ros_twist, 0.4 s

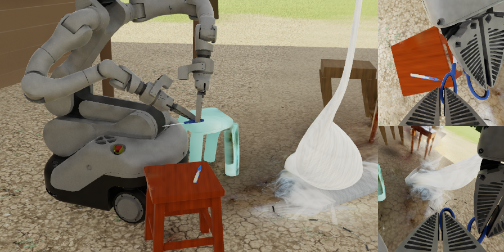R 421 -92 485, 73 41 -55, 64 -69 33, 6. L 467 -159 507, 3 -31 -95, -25 92 -31, 7. Camera 971 -1676 1060, -32 88 -34, 94 34 0

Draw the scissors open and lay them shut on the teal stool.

right_twist: {linear: {x: -0.001, y: 0.000, z: -0.002}, angular: {x: 0.00, y: 0.00, z: 0.00}}
right_gripper: {position: 0.000}
left_twist: {linear: {x: -0.006, y: -0.026, z: 0.005}, angular: {x: 0.07, y: -0.08, z: -0.30}}
left_gripper: {position: 0.000}
